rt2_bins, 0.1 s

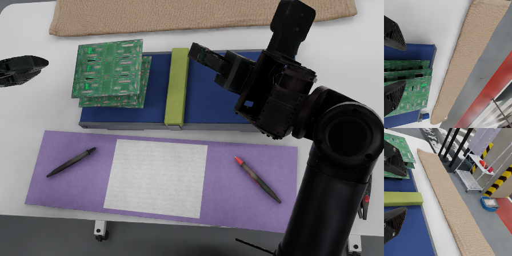R 523 -106 169, 65 52 -55, 1 -74 -68, 52. L 513 250 152, 51 -59 -62, -3 -74 67, 52. Camera 156 -200 752, 34 18 -92, 7 -98 -17

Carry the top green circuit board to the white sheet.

0 128 139 129 133 133 135 135 128 125 131 123 130 127 137
